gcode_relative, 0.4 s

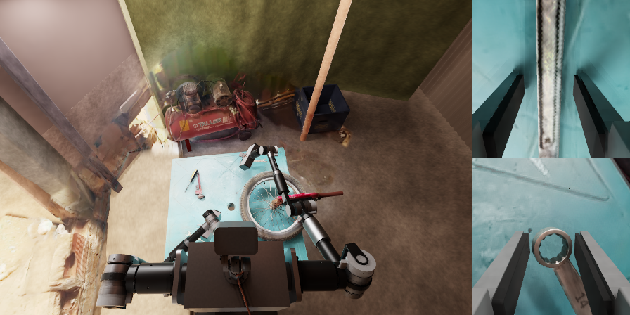R 742 -50 57, 33 34 -88, 88 -46 15, 24. L 297 126 14, 0 0 -100, -90 43 0, 28. Camera -130 6 1438, 55 -1 -84, -1 -100 0

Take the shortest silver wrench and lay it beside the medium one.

T1 G91 G1 X0.0 Y0.0 Z0.0 A0.0 B0.0 C0.0 S0.0
T2 G91 G1 X-1.1 Y1.7 Z16.4 A0.0 B0.0 C0.0 S26.8
